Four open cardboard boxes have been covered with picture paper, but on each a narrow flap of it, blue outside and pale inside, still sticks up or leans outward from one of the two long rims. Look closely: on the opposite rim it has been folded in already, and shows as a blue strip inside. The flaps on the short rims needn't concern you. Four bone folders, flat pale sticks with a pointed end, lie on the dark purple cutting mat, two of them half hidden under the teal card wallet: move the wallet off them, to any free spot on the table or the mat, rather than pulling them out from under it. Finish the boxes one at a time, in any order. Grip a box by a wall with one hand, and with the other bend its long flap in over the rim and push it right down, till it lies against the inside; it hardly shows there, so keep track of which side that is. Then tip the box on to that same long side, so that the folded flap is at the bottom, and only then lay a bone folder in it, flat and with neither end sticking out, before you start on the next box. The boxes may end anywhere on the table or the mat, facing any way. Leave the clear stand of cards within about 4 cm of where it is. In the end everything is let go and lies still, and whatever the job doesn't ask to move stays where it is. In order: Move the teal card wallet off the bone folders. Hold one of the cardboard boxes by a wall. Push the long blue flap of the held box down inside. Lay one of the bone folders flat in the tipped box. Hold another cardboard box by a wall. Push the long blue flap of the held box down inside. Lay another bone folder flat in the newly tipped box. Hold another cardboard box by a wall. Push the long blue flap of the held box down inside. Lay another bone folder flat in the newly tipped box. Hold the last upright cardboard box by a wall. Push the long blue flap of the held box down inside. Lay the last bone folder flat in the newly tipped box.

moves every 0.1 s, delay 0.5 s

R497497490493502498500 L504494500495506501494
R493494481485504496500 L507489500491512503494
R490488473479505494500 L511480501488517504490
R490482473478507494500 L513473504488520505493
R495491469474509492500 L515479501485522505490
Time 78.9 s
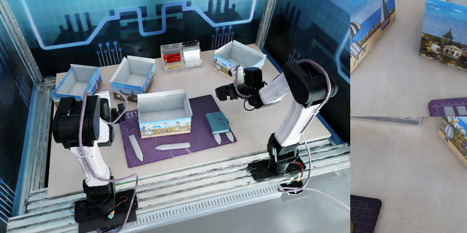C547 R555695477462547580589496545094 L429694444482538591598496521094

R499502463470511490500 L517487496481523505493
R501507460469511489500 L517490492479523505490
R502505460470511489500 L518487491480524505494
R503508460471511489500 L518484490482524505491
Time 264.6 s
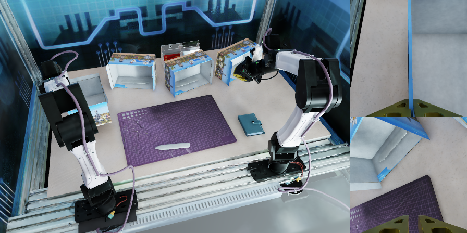C547 R558677473441566546575566501007 L396683439478579557593500537002

R470483487507484489500 L525494474503478502500
R470486487506485489500 L525495474503478502500
R469489488505485489500 L525496475502478502500
R468493488504485488500 L525497475502478502500
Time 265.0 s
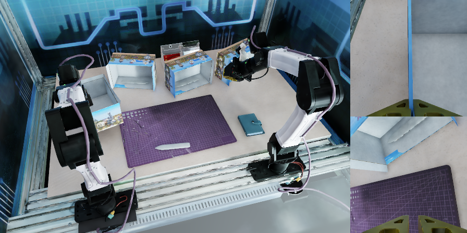C547 R547675469439569540579559517007 L407680432469577556587500549002

R468495489504485488500 L525498475502478503500
R466496490505485488500 L525497476503479503500
R464498491505484488500 L525496478503479504500
R463499491505484488500 L524495482504479505500
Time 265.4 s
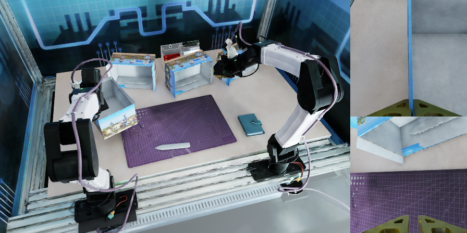C547 R536670465439570536579551535007 L420681426463576553581500558002

R462502493505485488500 L524494487504480505500
R462504493506486489500 L524492491505481505500
R461506494506486489500 L524491492506482506500
R473504496504489491500 L513490494506485506500
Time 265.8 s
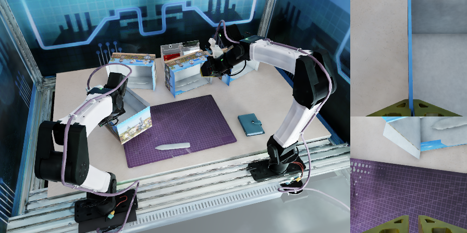C547 R523669462440574530577542549007 L434683419459578547575500566002

R472504498504489491500 L511494495505487507500
R470505498504489491500 L511497496505488507500
R462507496505487490500 L518500498505490508500
R472507494503489491500 L514498499505493507500
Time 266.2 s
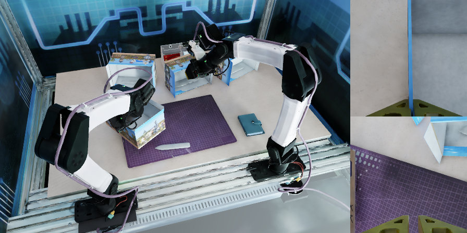C547 R509670460443578525571532562007 L447686415454579541567500574002

R473508494503489491500 L502492501505494507500
R474507496504490491500 L492487502505495507500
R471507497504489491500 L490486503504496508500
R474508494503489491500 L490486503503498508500
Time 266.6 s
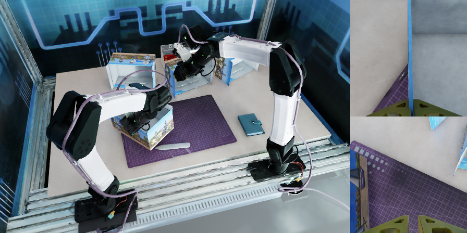C547 R498672460445580523566525571007 L456689413451579537560500580002

R484507494502492492500 L490486503503498509500
R492507490501495493500 L490486503502499509500
R496506487500496494500 L490488503502499508500
R495506486500497495500 L491492501501500507500
